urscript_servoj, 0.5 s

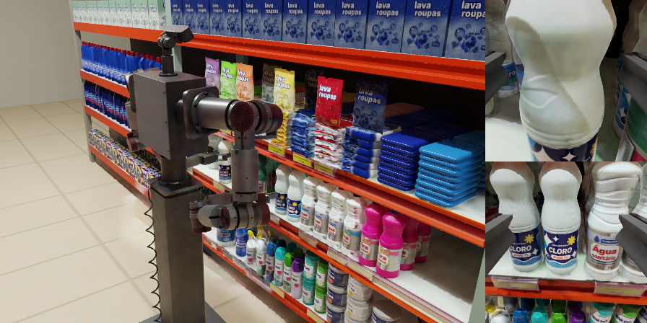R joints 79 -83 -153 -82 86 -75 -68, 248 -232 191, 99 8 -14, 8 -100 -1, 76. L joints 81 88 -11 -68 67 105 -119, 403 326 170, 95 31 -9, 31 -95 0, 80. Camera -766 -1443 892, 55 76 -34, 81 -59 0
servoj([1.3809, -1.4543, -2.6756, -1.4366, 1.5020, -1.3011, -1.1889]) # right
rq_move(20) # right
servoj([1.4200, 1.5326, -0.1946, -1.1942, 1.1717, 1.8275, -2.0754]) # left
rq_move(7) # left

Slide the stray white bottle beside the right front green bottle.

servoj([1.3811, -1.4501, -2.6794, -1.4295, 1.4998, -1.3054, -1.1759]) # right
rq_move(18) # right
servoj([1.4110, 1.5240, -0.2018, -1.1945, 1.1650, 1.8160, -2.0774]) # left
rq_move(3) # left
